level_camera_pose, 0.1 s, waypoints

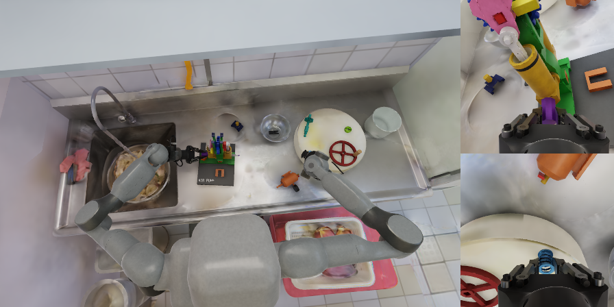R 403 1186 419, 23 85 47, -88 -2 47, 25. L -152 1199 425, 71 66 24, -4 38 -92, 22. Camera 1285, -1 94 34, 100 2 0
R601797355523585547412498547025 L462800356571566524496538408022

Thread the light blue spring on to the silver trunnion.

R601792355523585547412498547000 L462800356572565525497538408000
